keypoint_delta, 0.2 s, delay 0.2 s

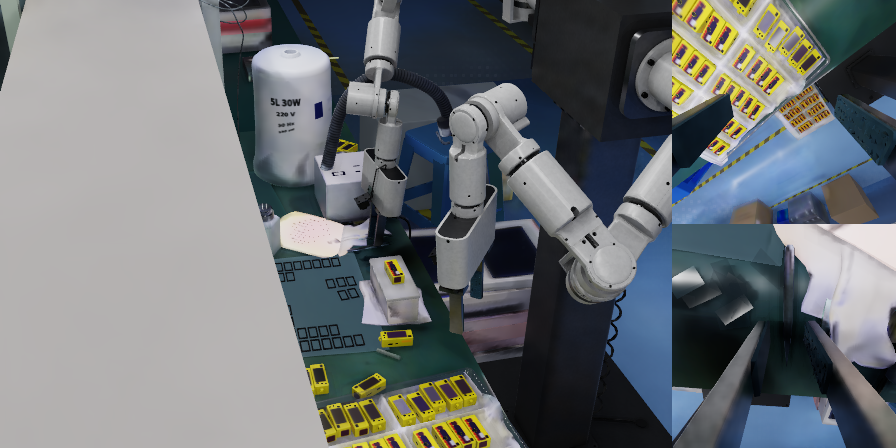R 89 1033 1654, -9 100 -3, -31 0 95, 28. L 205 817 1096, 7 100 2, 44 -5 90, 84. Camera 1064, 0 52 86, 100 0 0

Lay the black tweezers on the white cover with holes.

R503518501489499525506499472 L466552592482504479532497507
